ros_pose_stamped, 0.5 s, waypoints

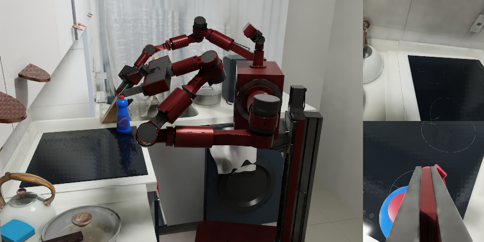R 709 -233 246, 50 50 -71, 71 -71 1, 0. L 455 391 441, 94 -2 -34, 10 -94 33, 92. Camera 117 1487 723, 14 -93 -34, -99 -14 0
right_pose: {position: {x: 0.7092, y: -0.2327, z: 0.2461}, orientation: {x: -0.853, y: -0.356, z: -0.355, w: 0.142}}
right_gripper: {position: 0.0000}
left_pose: {position: {x: 0.4553, y: 0.3910, z: 0.4415}, orientation: {x: 0.806, y: 0.136, z: 0.566, w: 0.107}}
left_gripper: {position: 0.0918}

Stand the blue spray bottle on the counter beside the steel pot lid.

right_pose: {position: {x: 0.7017, y: -0.2296, z: 0.2589}, orientation: {x: -0.852, y: -0.358, z: -0.354, w: 0.143}}
right_gripper: {position: 0.0917}
left_pose: {position: {x: 0.4553, y: 0.3910, z: 0.4415}, orientation: {x: 0.807, y: 0.136, z: 0.565, w: 0.107}}
